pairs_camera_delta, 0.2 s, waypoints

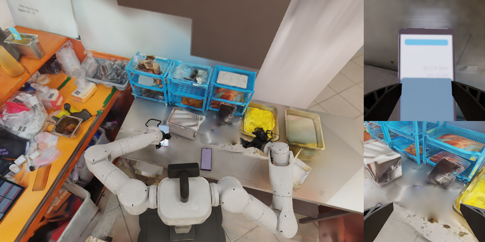R 401 97 1198, -36 -30 89, 90 -36 24, 89. L -134 105 1380, 12 8 99, -99 -5 13, 72. Camera 1314, 1 -55 -84

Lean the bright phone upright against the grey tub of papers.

L: position x=+19 y=-9 z=+0 rotation rx=+12.7 ry=+4.0 rz=+3.4 grip=-17
